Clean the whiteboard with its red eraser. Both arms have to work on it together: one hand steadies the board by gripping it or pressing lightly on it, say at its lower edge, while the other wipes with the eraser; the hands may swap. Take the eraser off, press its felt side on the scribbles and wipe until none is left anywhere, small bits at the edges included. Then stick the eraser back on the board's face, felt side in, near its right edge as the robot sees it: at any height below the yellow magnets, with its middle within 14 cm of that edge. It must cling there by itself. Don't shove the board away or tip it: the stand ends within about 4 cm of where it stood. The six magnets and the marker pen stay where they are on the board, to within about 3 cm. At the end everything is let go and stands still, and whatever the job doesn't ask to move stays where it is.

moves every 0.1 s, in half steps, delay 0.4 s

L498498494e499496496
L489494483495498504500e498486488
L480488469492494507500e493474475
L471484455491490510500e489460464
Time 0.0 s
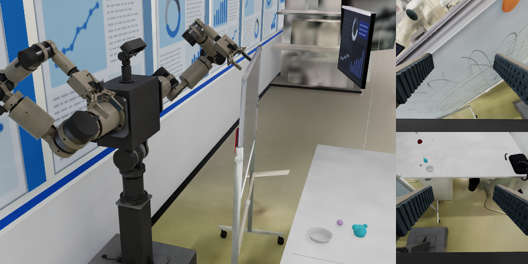C520 R434615595571564471463499407076e325597637 L564613788573562470439540432077e529611845

L461480446487488511500e483452455
L454478440485486512500e479448448
L447482437486482514500e472444442
L442484436488478513500e464442437
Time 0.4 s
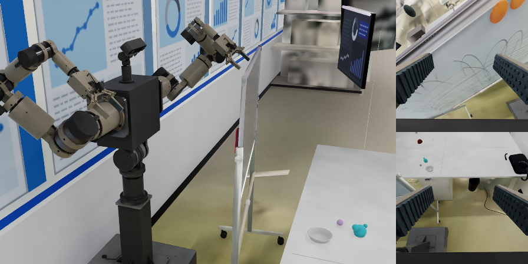C520 R434615595571564471463499407076e325597637 L561611783571563470440534428077e528607841

L442484441488476513500e457444437
L441488445487474511500e454448440
L443494451488472509500e453454443
L448496458490474508500e454462447
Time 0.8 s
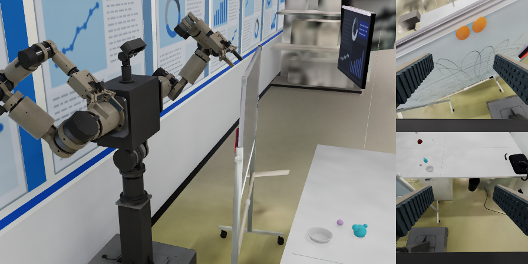C520 R434615595571564471463499407076e325597637 L552608772568567471446521419077e524597832

L455498465491476505500e457470454
L464500473493478503500e463476463
L473500480494484502500e473484474
L485500488496492500500e484492485
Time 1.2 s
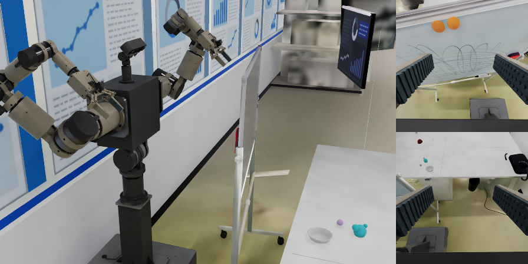C520 R434615595571564471463499407076e325597637 L537606758567571479465506407077e514585817

L495500498e494498496
hold
hold
hold
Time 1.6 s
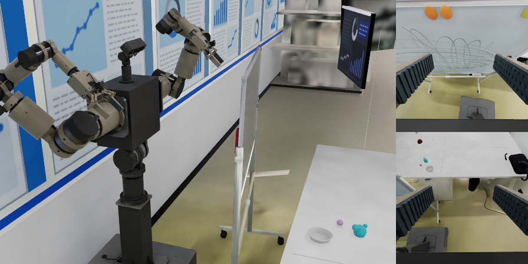C520 R434615595571564471463499407076e325597637 L530606753568572485478500402077e507581810

hold
L504510483501498502500e501504485
L514540441501498508500e510520453
L525580395500498513500e521546418
L527618362500498513500e521570390
L524650346500498513500e517592379
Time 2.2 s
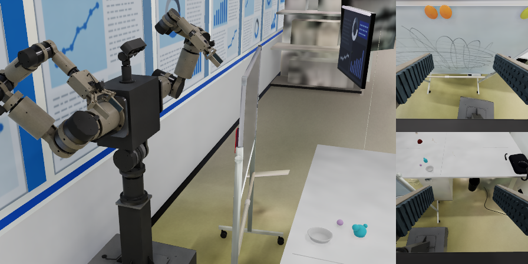C520 R434615595571564471463499407076e325597637 L530606752568572485479500402077e507582807

L514672348502498510500e505610376
L500672361502502506500e490616388
L486656383501504504500e480608407
L479626414e475588433
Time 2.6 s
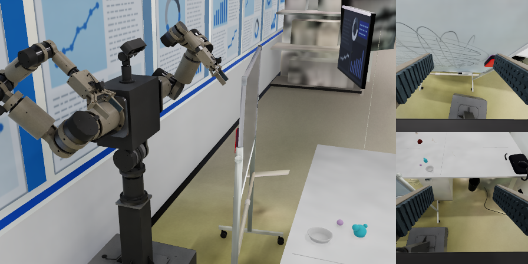C520 R434615595571564471463499407076e325597637 L535626726562577486481497402077e509593790

L483574453503504501500e482552462
L492528484e496518489
L499506498
hold
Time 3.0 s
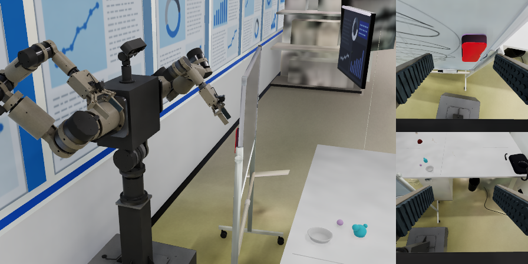C520 R434615595571564471463499407076e325597637 L535660698559580485481496402077e508615768

hold
hold
R503500501e502496499
R512498508501496502500e511486500
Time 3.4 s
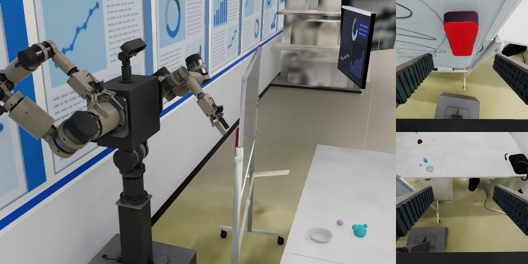C520 R434615595571564471463499407076e326597637 L533667694558580485479497402077e506620764

R523494517502490506500e523472500
R534492523503484507500e535458498
R547490529503480509500e545450496
R559490533502478512500e560442495
R570490540502474512500e572438492
R581490547503468509500e584438490
R594490551505466509500e596440488
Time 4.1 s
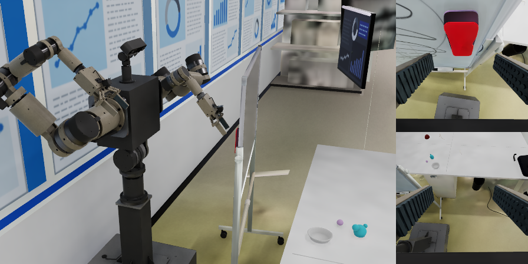C520 R440614599571567480473500404076e332590637 L533667694558580485479497402077e506620764

R603494553505464509500e610442485
R612500559504460505500e620452483
R619506562507458502500e627462480
R623514565508458499500e637474477
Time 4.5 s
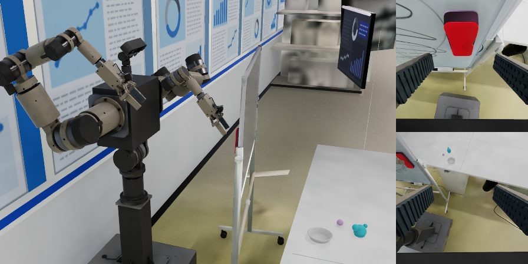C520 R457611609569573497495501400076e348577635 L533667694558580485479497402077e506620764

R626520568509458497500e639488478
R622528570509456495500e643502477
R619536573511458489500e639516478
R613542575514460486500e633530480
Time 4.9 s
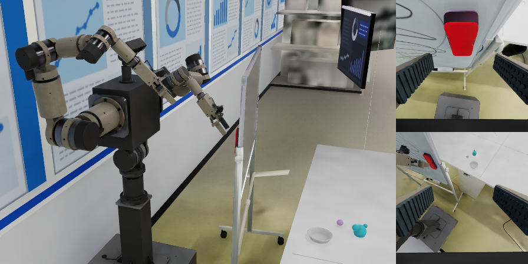C520 R482610623564574522527505404076e375568631 L533667694558580485479497402077e506620764

R604548574514462486500e629542480
R594550570515466484500e619552481
R585548569519470482500e610560485
R573550565519474482500e598566489
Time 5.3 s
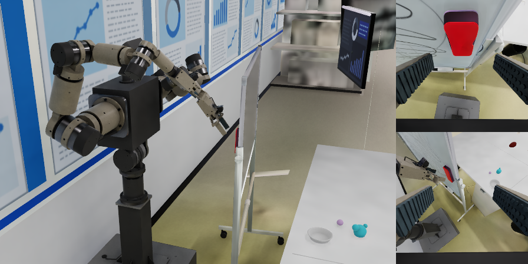C520 R510616639557566549558509419076e405569626 L533667694558580485479497402077e506620764

R561546556519478482500e585568492
R552544549517482483500e572566492
R544538543515486484500e558562495
R532532535514490486500e548556497
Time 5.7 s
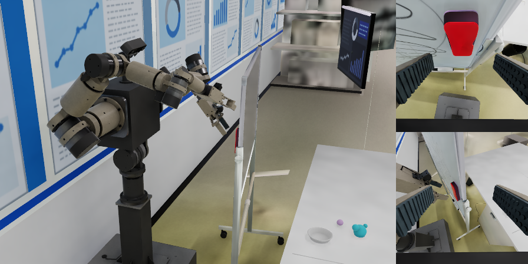C520 R530625655550550570578508438076e431580623 L533667694558580485479497402077e506620764

R524526525513492489500e535546498
R518520519510494492500e526536497
R511514511505498496500e513518500
R503504503e503504501
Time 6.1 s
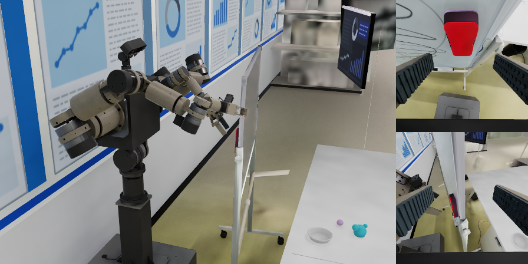C520 R541633665546533582586504450076e445594621 L533667694558580485479497402077e506620764

hold
hold
hold
hold
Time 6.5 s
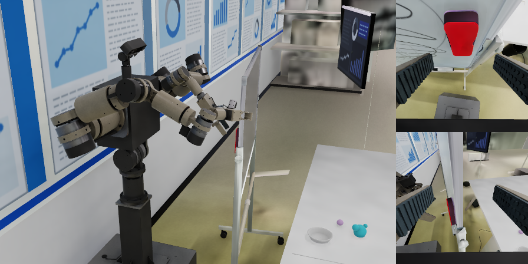C520 R544636669545526585588502453076e450600621 L533667694558580485479497402077e506620764

R502502512500500500494 L507508497498500501494
R506502521500500500494 L516518496498500501494
R507500523500500500488 L516520498500500500491
R507500525500500500488 L516520498500500500494e508544493
R507500519500500500488 L514516497e505550490
R506500517500500500488 L509522497
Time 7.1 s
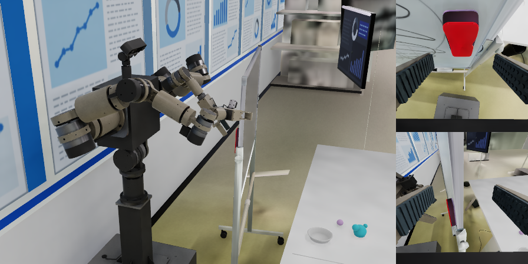C520 R545637670545526585588502453073e450600622 L535668693558580484479496402074e506622764

R506500521500500500490 L514520497498500501500
R507500525500500500494 L516520496
R507500525 L518520497e502540495
R504500518 L513514500e497542493
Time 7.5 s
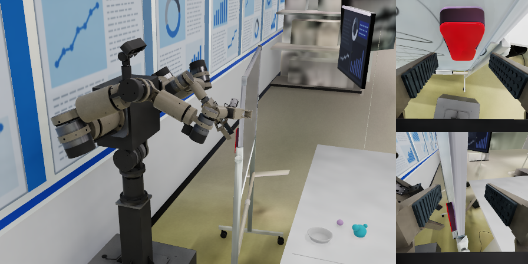C520 R546637675545526585588502453057e451601625 L538672693558580484479496402068e508629763

R503500507500500500494 L499512498499500503494
R501500502501500502494 L499504498498500501494
R500500500501500502488 L500500500500500500488
R500500500500500500488 L500500500500500500488
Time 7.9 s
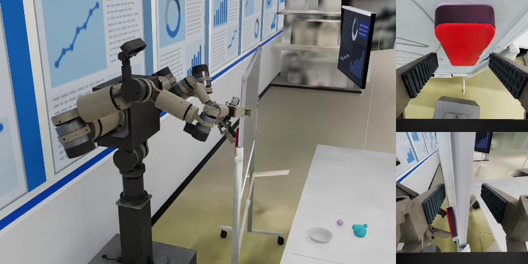C520 R548637680545526585588501453050e452601627 L542676692558579483479495402068e509634763

R500500500500500500488 L500500500500500500488
R500500500500500500488 L500500500500500500488
R500500500500500500488 L500500500500500500488
R500500500500500500488 L500500500500500500488
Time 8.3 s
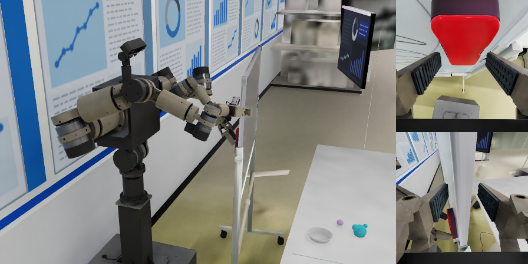C520 R548637681545526585588502453039e452602627 L542677692558580483479495402058e509636763

R500500500500500500488 L500500500500500500494
R500500500500500500488 L500500500500500500494
R500500500500500500494 L500500500500500500494
R502500499500500500494 L500500500500500500504
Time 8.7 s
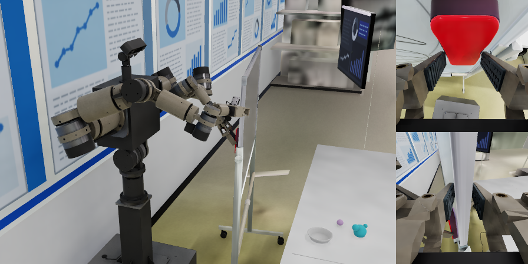C520 R548637681545526585588502453023e452602627 L542677692558580483479495402049e509636763

R502500499500500500494 L498490507
R499500498500500500504 L496482517
L496480517
L497480516502500499500e500502500
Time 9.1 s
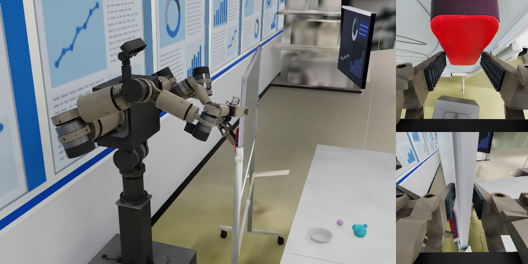C520 R548637681545526585588502453021e452602627 L542677692558580483479495402049e509636763

L496480518e497504499
L494482517
L496480517
L497488510
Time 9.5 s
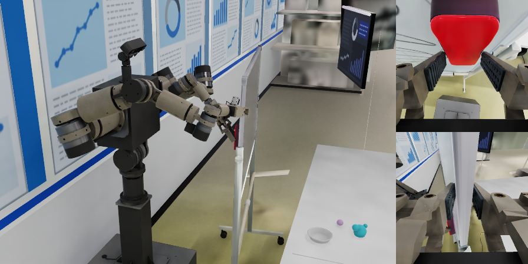C520 R548637681545526585588502453021e452602627 L541673695558580484479495402049e510635764

L502488510502500499500
L504482516
L504478516
L504478516
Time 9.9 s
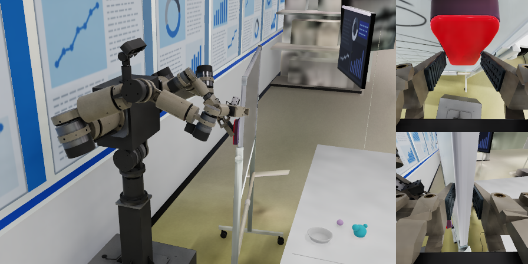C520 R548637681545526585588502453021e452602627 L540669699558580484479496402049e511634765

L504480516502500499500
L506482515
L505482513
L501488508
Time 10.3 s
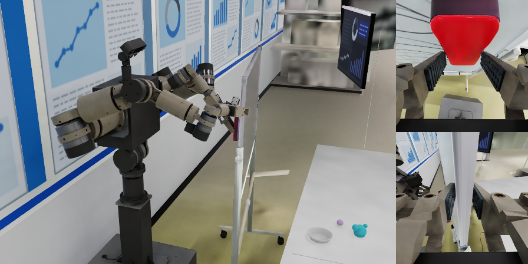C520 R548637681545526585588502453021e452602627 L541665702558580485479497402049e512632766

L503490507502500499500
L505488509
L503488509e507480512
L503488509e507480512
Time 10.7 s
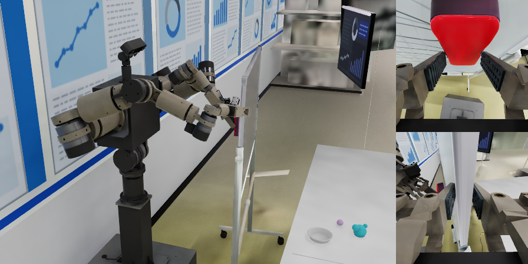C520 R548637681545526585588502453021e452602627 L542662705559580486479497402049e513630768

L505488509
L503492507
L505492507503500501500
L504492505
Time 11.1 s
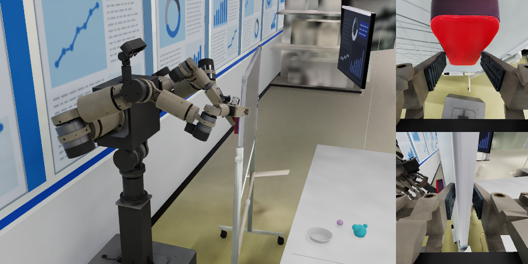C520 R548637681545526585588502453021e452602627 L542659707559580486479498402049e514627769

L501492504
L501494504
L502494506
L501494504e505488509
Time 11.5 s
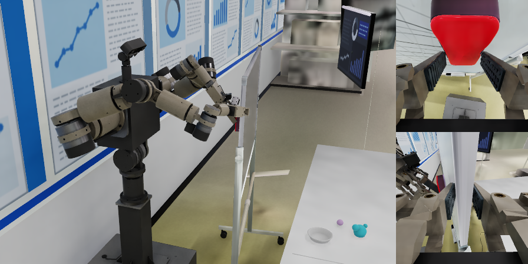C520 R548637681545526585588502453021e452602627 L543657709558580487480499402049e515626770

L501496502e505486509
L503494503
L503496503
L501496504
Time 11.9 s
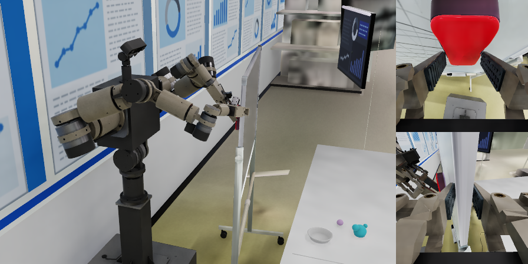C520 R548637681545526585588502453021e452602627 L544656710558580487480499402049e515625771

L501496504
L501496502
L501496502
L501496504
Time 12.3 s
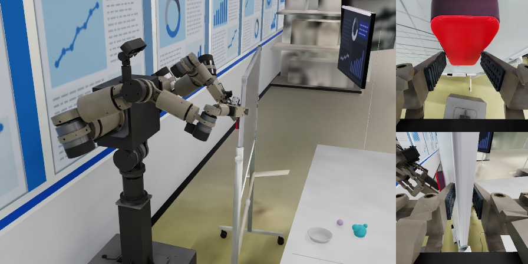C520 R548637681545526585588502453021e452602627 L544655710558580487480499402049e515623772

L501496504
L501496502502502499500
L501496502
hold
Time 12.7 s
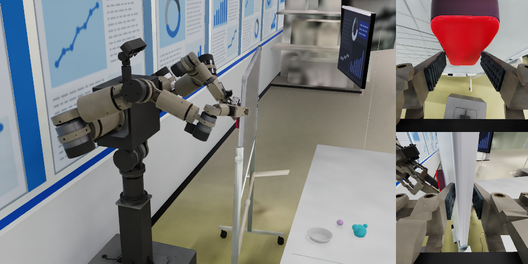C520 R548637681545526585588502453021e452602627 L544654711558580487480499402049e516622772

hold
hold
hold
hold
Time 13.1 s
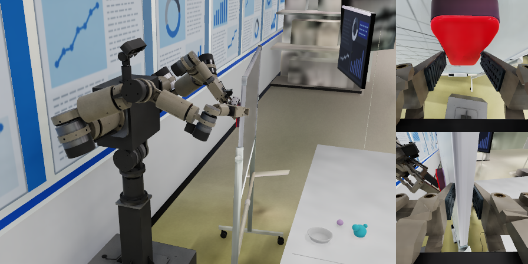C520 R548637681545526585588502453021e452602627 L545654712559580487479500402049e516622773

L508494505500500500508
L516488509
L515488507
L510492505
L507492514
L507492523
L507494525
L507494525
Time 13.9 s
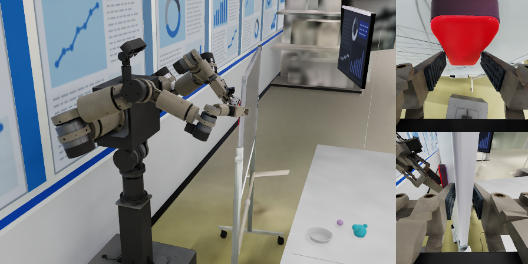C520 R548637681545526585588502453021e452602627 L547652713558580487479500402049e517621774

L505494526
L505494526
L507494523
L507494523e514488527
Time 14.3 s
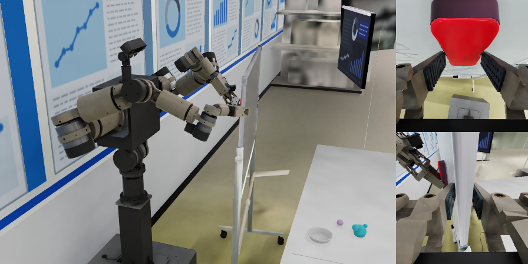C520 R548637681545526585588502453021e452602627 L549650718559580487479500402049e519621777

L504496518e511484524
L505494519
L505494524
L505494524
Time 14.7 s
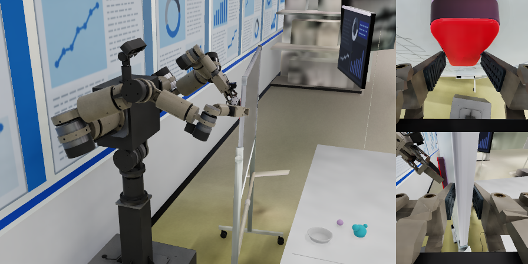C520 R548637681545526585588502453021e452602627 L550649723558580487479500402049e522621781

L507494523
L507494525e511486530
L505496526e513482534
L508492527
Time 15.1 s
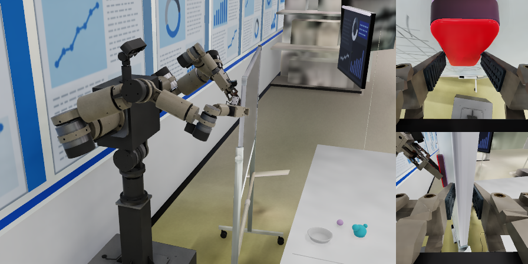C520 R548637681545526585588502453021e452602627 L551647728559580487479500402049e525619786

L507492525
L504496516
L504498518
L505496524e508482533
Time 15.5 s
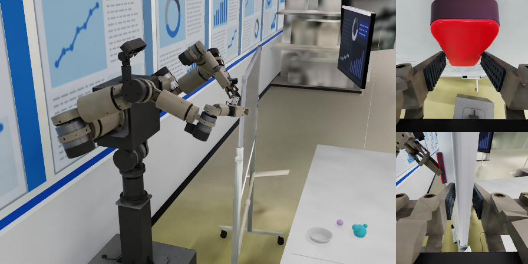C520 R548637681545526585588502453021e452602627 L552646734558580487479500402049e527617791

L505494526e508478538
L509492529
L507494525
L505496526
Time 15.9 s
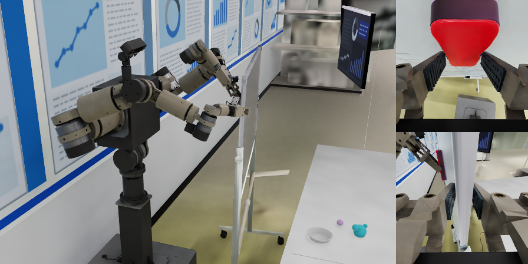C520 R548637681545526585588502453021e452602627 L553645738558580487479500402049e529617795

L505496526e504486533
L505494526e502482535
L505494519
L504496518
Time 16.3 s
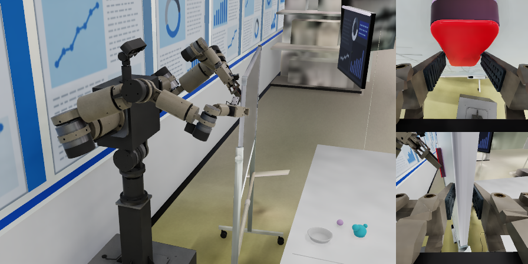C520 R548637681545526585588502453021e452602627 L555644744559580487479500402049e530614802

L507494523
L507492523
L505492524e501486532
L505494526e500484534
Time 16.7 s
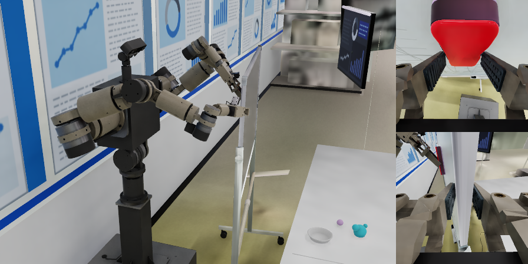C520 R548637681545526585588502453021e452602627 L556643749559580487479500402049e531612808

L508492527
L507492525
L505492526
L504494518
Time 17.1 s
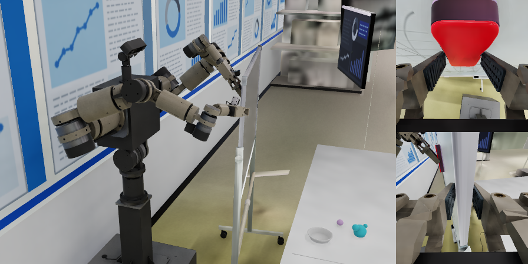C520 R548637681545526585588502453021e452602627 L557641755558580487479500402049e532611813

L504496516
L505494524e498490529
L505492526e497488533
L507492525
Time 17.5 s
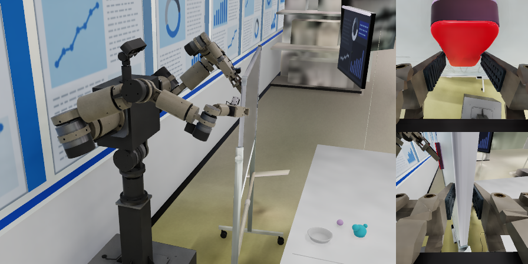C520 R548637681545526585588502453021e452602627 L558640760558580487479500402049e532611819

L507492525
L505492526
L505492526
L505492526
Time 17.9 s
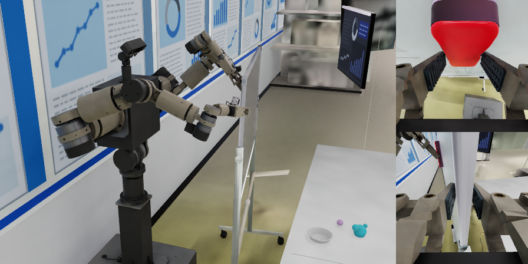C520 R548637681545526585588502453021e452602627 L559639765558580487479500402049e532610824

L504496516
L504496516
L505494524e495492527
L505492526e494492530
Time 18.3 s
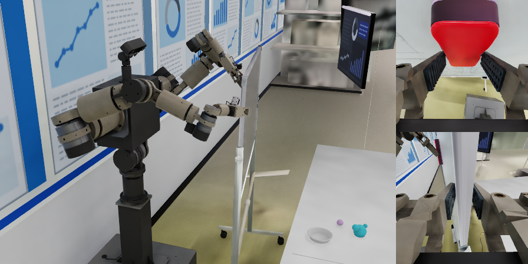C520 R548637681545526585588502453021e452602627 L561637771559580487479500402049e532610828

L507492525
L507494525
L505494526
L505492526
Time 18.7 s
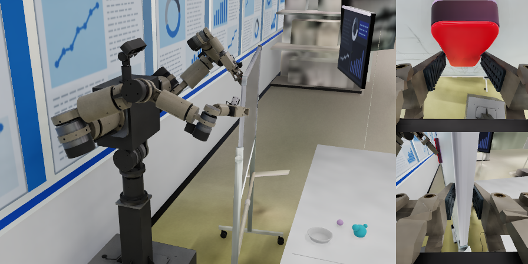C520 R548637681545526585588502453021e452602627 L561636775558580487479500402049e531610833

L505492526
L504496516
L504498516
L505496524
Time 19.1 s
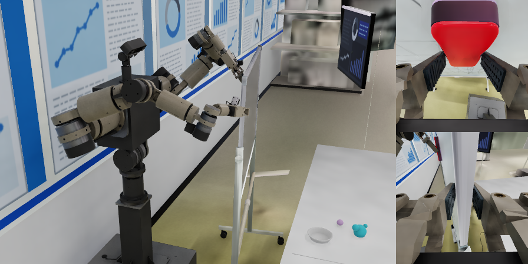C520 R548637681545526585588502453021e452602627 L563634781559580487479500402049e531610837

L505496526
L505498526
L505498526e493502528
L507496525e493500526
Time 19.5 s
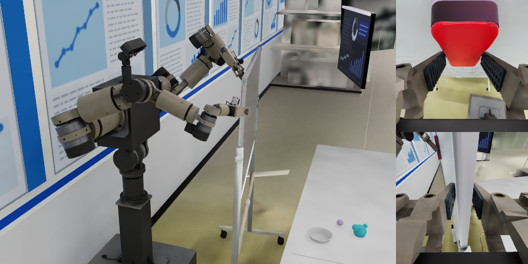C520 R548637681545526585588502453021e452602627 L564633785559580487479500402049e531611841

L508496527
L506498528
L504498518
L504498518
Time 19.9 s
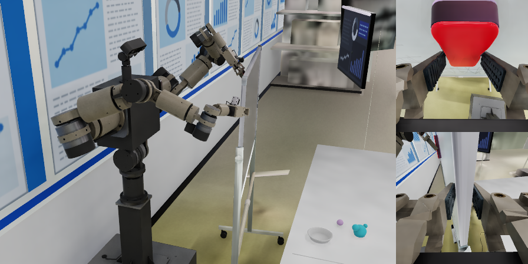C520 R548637681545526585588502453021e452602627 L565633791558580487479500402049e530612846

L505500524
L505500526
L505498526
L505498526
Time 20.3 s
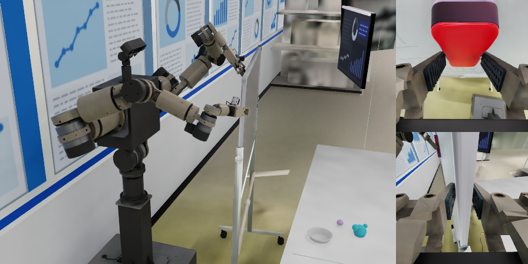C520 R548637681545526585588502453021e452602627 L566632796558580487479500402049e529613849

L505500526
L505500526
L506500528
L504500518
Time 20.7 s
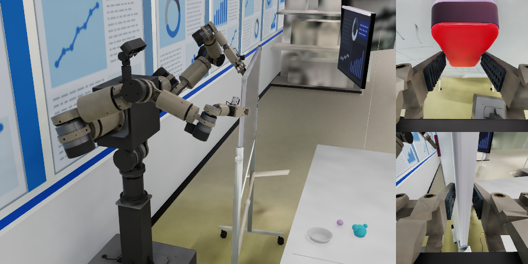C520 R548637681545526585588502453021e452602627 L567632802559580487479500402049e529615853

L504500518
L505500524
L505502526
L507502525
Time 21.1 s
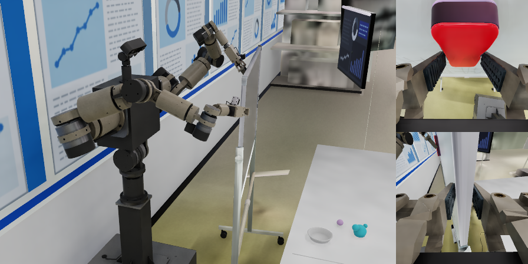C520 R548637681545526585588502453021e452602627 L569632807559580487479500402049e528617857

L505502526
L506502528
L506502528
L505502526
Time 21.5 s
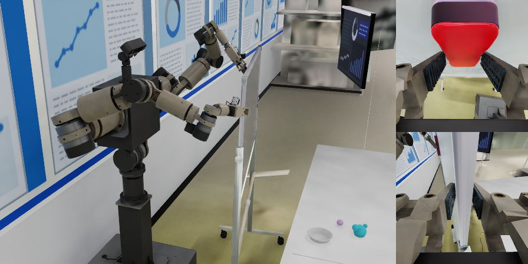C520 R548637681545526585588502453021e452602627 L570632812559580487479500402049e527619860

L504500518
L504504518
L504508522
L505508524
